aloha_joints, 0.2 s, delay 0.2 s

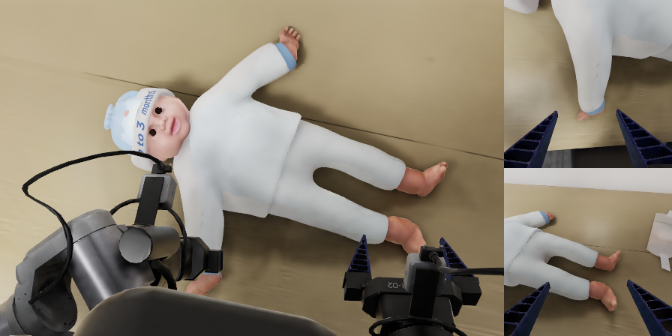R joints 47 -22 13 -144 -7 30 -87, 251 -225 160, 82 12 -56, 15 -99 1, 103. L joints 0 20 -40 -137 10 103 33, 180 70 95, 18 -17 -97, 14 -97 19, 80. Camera 164 -32 1055, 16 3 -99, 19 -98 0
[-0.002, 0.353, -0.702, -2.386, 0.175, 1.803, 0.576, 0.78, 0.826, -0.379, 0.222, -2.505, -0.115, 0.526, -1.517, 1.00]

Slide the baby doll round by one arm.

[-0.056, 0.368, -0.778, -2.363, 0.172, 1.810, 0.478, 0.77, 0.826, -0.379, 0.222, -2.505, -0.115, 0.526, -1.517, 1.00]
